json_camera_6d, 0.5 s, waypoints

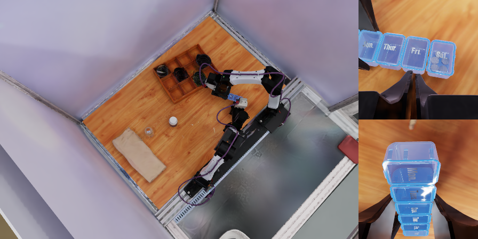R 288 -152 1536, 2 23 97, 32 -93 21, 39. L 346 -104 1520, 11 -85 51, 99 12 -1, 0. Camera 1467, 1 -24 -97
{"right": {"position": [0.288, -0.152, 1.536], "rotation": [-0.949, -0.305, 0.086, 0.316, -0.925, 0.210], "gripper": 0.039}, "left": {"position": [0.346, -0.104, 1.520], "rotation": [0.054, -0.506, -0.861, 0.993, 0.119, -0.008], "gripper": 0.000}}

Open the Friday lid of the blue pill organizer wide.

{"right": {"position": [0.287, -0.150, 1.535], "rotation": [-0.947, -0.311, 0.087, 0.322, -0.917, 0.234], "gripper": 0.028}, "left": {"position": [0.344, -0.112, 1.503], "rotation": [0.059, -0.510, -0.858, 0.993, 0.121, -0.004], "gripper": 0.000}}
